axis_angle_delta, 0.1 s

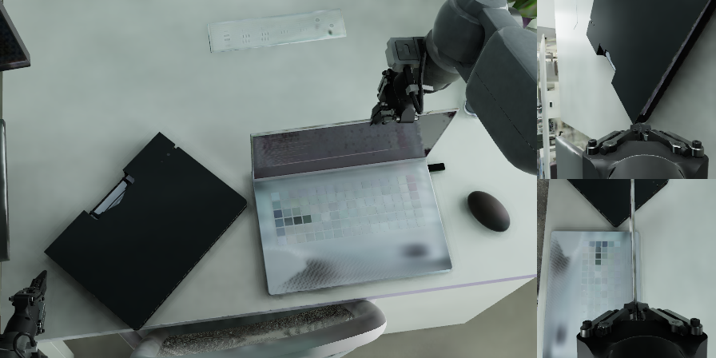R 654 -282 239, 7 27 -96, 100 -2 7, 4. L 542 333 48, 83 -14 -54, -54 9 -84, 0. Camera 177 -24 1247, 37 -6 -93, -16 -99 0

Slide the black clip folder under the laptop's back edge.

right position: 0.0 -0.4 0.3; rotation: -0.73 -0.52 -0.44 0.4; gripper: 0.0
left position: 0.0 0.0 0.0
